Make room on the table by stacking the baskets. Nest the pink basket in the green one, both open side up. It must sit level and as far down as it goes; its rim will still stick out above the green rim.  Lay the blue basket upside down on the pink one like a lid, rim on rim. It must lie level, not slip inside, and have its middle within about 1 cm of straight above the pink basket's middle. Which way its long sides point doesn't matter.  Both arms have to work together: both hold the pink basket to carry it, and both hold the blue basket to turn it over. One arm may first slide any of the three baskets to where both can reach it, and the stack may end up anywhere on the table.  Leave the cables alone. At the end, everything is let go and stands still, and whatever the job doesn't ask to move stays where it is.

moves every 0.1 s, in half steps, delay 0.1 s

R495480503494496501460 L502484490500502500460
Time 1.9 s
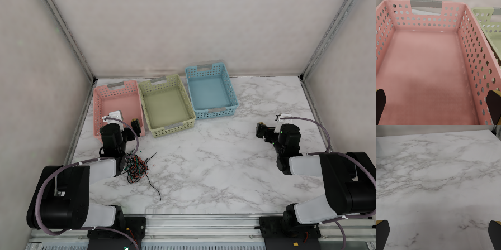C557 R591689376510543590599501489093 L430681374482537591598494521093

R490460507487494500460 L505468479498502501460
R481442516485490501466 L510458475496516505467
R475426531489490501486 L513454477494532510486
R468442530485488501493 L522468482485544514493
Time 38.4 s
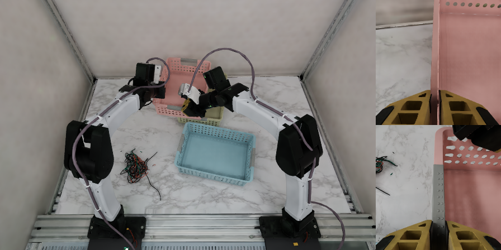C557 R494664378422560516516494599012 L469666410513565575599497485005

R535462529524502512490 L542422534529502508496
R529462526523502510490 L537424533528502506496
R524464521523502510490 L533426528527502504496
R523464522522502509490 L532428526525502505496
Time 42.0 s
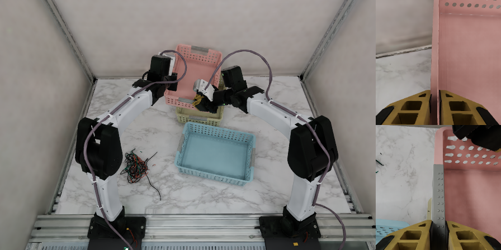C557 R505661384417550524519484597012 L481656415510556583598508483005

R542544499506498504490 L545532499508498503496
R541548497 L545542499
R538540491 L542536494
R537532485504502494490 L545530491
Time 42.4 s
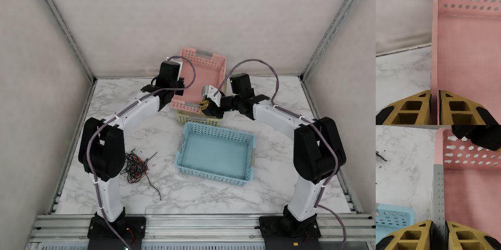C557 R511666382414546524518483597012 L486659413507554584598511484005

R536524479504502494490 L543522482
R535518475504502494490 L538518478
R527516475 L529514478501498497496
R520512478 L521510480
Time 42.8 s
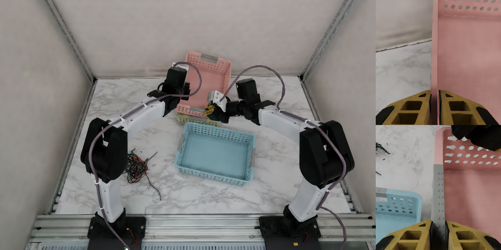C557 R516669378415547525519483597012 L492662409509554584598510483005

R512510489500498496490 L515510490497498499496
R508512494497498495490 L509516495495496498496
R504518500492498493490 L505530502491498496496
R504522503487498489490 L504540507485498492496
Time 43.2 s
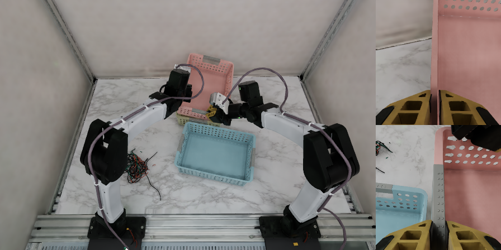C557 R517669376415547525519483597012 L493662408509554584598510482005

R500526504484498486490 L501554511481498489496
R498532510482500482490 L498566514479500486496
R494544514481500481490 L498578517478500484496
R495554516482502478490 L496590518477500485496
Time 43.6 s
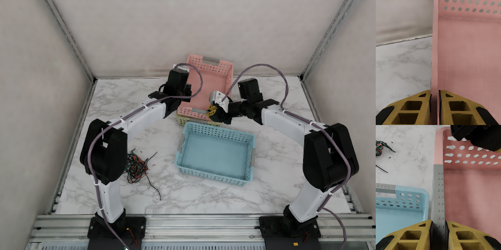C557 R517667376416550522518487597012 L493663408511555583598506483005

R498562517484502477490 L498598517477502485496
R501564515486504478490 L501596515479502486496
R502560512490502480490 L502586512483502489496
R504560512491502482490 L503586510484502490496
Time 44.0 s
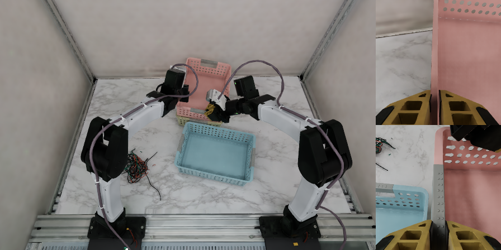C557 R516669377418554520518491598012 L492667409514558580598500483005

R504560512491502482490 L503586510484500490496
R502564512491502482490 L503588510483500493496
R503566510491502482490 L502590508483500493496
R502568508491500482490 L501594506483500493496
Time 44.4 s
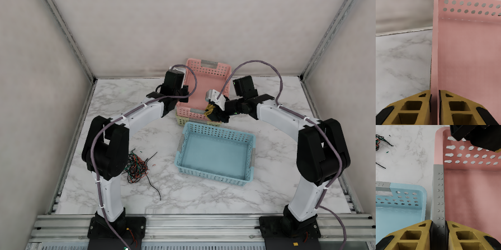C557 R516671378419555520518491598012 L492669410516558580598498482005

R502566508491500482490 L503590505483500493496
R503560510494500483490 L503578505486500494496
R503552510494500485490 L504568507487500496496
R505548509497500486490 L503564505488500495496
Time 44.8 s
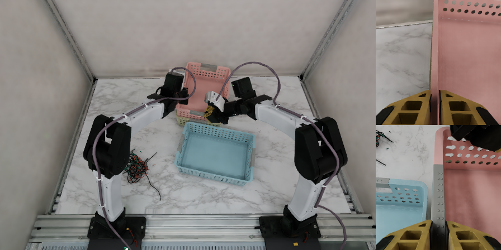C557 R516674378420557519518494598012 L491673410516560578598497482005

R505548509497500486490 L504562507489500497496
R503548510497500486490 L504562507489500497496
R502546508495500487490 L500558504489500497496
R503536505496498488490 L498546501490498498496
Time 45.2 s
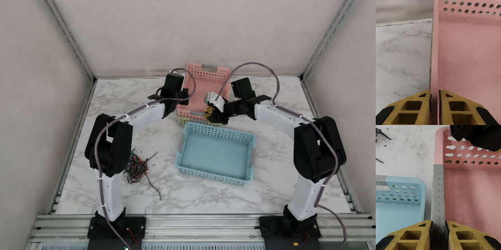C557 R516676378421558519519494598012 L492676411518560578598495482005

R503524501498498492490 L498530496492498502496
R501518497499498494490 L498522492493498504496
R500514496 L496516493493500504496
R500512496 L496514493495500503496
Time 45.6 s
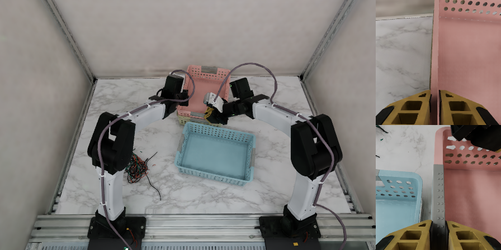C557 R516678379422560518519494598012 L492679412518561577598493482005

R500510496 L498512492496500505496
R500510496 L496512493496500505496
R500510496 L498512492496500505496
R500510496 L496512493496500505496
R501510497 L496512493496500505496
R501508497 L496510493
R501508497 L496510493
R501508497 L497510495
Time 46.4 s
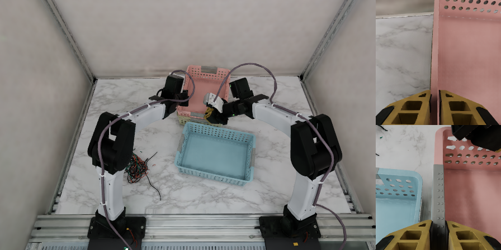C557 R516678379423561518518494598012 L492680411518562576598493483005

R501508497 L497508495
R501508497 L497508495
R501506497 L498508496
R501506497 L498506496
R501506497 L499504498
R501506497 L499504498
R501506497497500499536 L499504498498500501540
R501506497497500499536 L499504498498500501540
R502504499496502500525 L500496504503500501528
R509492504495508503500 L501494506
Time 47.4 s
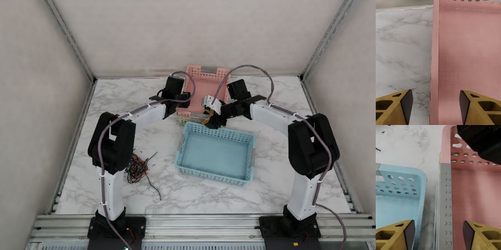C557 R515681378424562516514492599046 L492682410517565574598494483044

R512488505495508503500 L501492506
R509488504495508503500 L501494506
R505488502495506503500 L499494507
R505488502496506502500 L499492507
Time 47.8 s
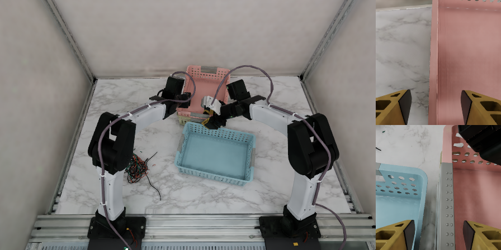C557 R515681378424563516515492599046 L492682410517565574598494482046

R505488502 L499494507
R504488500 L499494507
R508466498 L498470505
R509444495 L499448503
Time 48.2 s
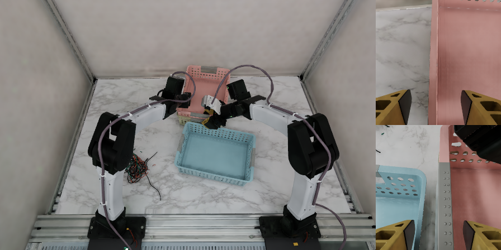C557 R515681378424563516517495598046 L492682410517565574598494482046

R523416484500504504500 L495418487502500495500
R533392476497506508500 L493390474500502491500
R541402466488512515500 L490376467498504479500
R541424461475516522500 L491360469497506468500
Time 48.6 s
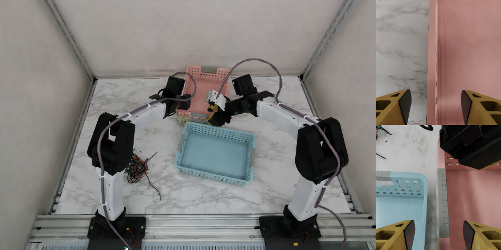C557 R520671377424562519521496598046 L491683405516571568598495481046

R522460464476510519500 L495358489508504467500
R523486452468512521500 L491360491508502462500
R530496444464514523500 L486368487505502457500
R542490438460518527500 L483370475501504454500
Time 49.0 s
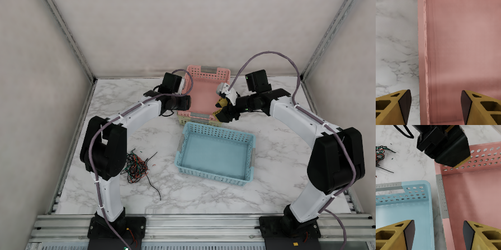C557 R526663374421558521532508595046 L492678399526576560596485477046

R548474444465520532500 L483372466499504451500
R548472444468520534500 L482384457498506452500
R547480442468520534500 L484402447493508452500
R548486441468520534500 L484416443491508453500
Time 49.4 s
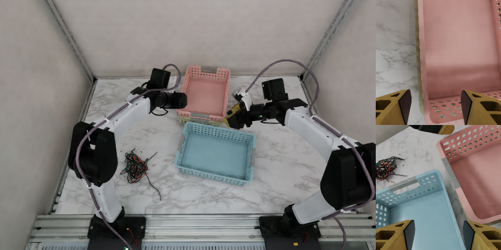C557 R536661366418552523544531585046 L490671393540575552592467476046

R549488443468520534500 L486422442491508453500
R549492443469520536500 L486422442492508454500
R549496443471518535500 L487420444494510454500
R548502441471518535500 L487424444496510453500
